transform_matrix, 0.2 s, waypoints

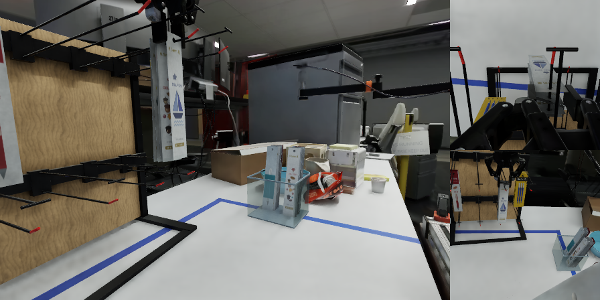R 450 144 388, -1 0 -100, -9 100 0, 33. Camera 191 398 267, 54 -83 -13, -84 -54 -2
matrix: -0.996 -0.085 -0.010 0.450 -0.085 0.996 0.002 0.144 0.009 0.003 -1.000 0.388; gripper: 0.033

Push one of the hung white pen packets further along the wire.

matrix: -0.996 -0.093 -0.002 0.458 -0.093 0.996 0.005 0.144 0.002 0.005 -1.000 0.386; gripper: 0.053
